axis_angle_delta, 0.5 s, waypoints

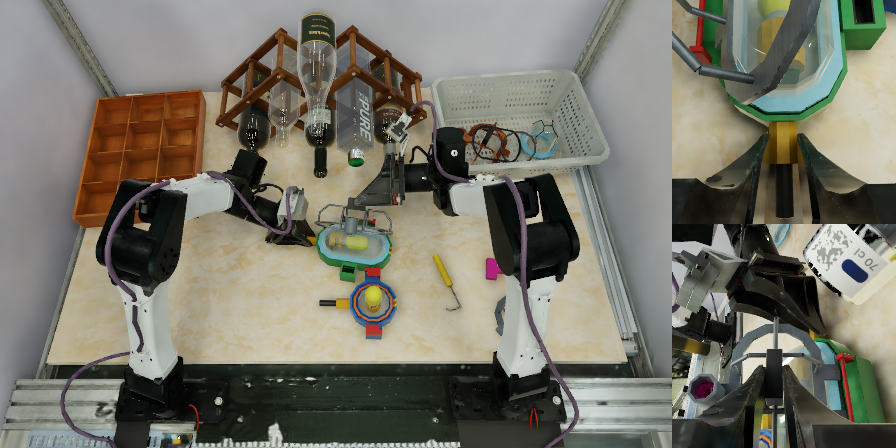R 371 -49 119, 5 99 -10, 56 -11 -82, 12. L 331 59 24, -17 -88 -45, -98 19 -2, 20. Camera -153 -37 957, 48 4 -87, 0 -100 -4

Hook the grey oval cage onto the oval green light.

right position: 0.0 -0.4 0.3; rotation: 0.18 -0.93 -0.33 1.7; gripper: 0.0
left position: 0.1 0.2 -0.3; rotation: 0.94 0.03 0.35 1.4; gripper: 0.0
